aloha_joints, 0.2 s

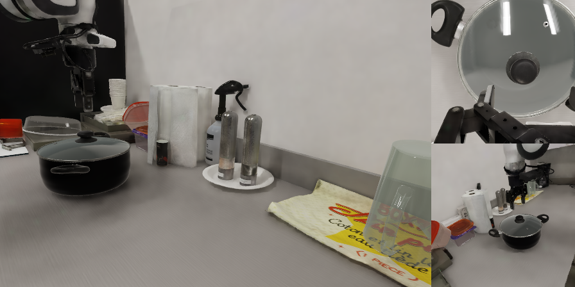R joints 13 9 4 -125 -3 134 26, 530 161 212, -1 0 -100, 10 100 0, 83. Camera 264 -620 329, 68 68 -25, 72 -70 5
[0.229, 0.166, 0.066, -2.174, -0.044, 2.333, 0.453, 1.00]

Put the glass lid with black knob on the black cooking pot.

[0.225, 0.166, 0.068, -2.172, -0.045, 2.340, 0.453, 1.00]
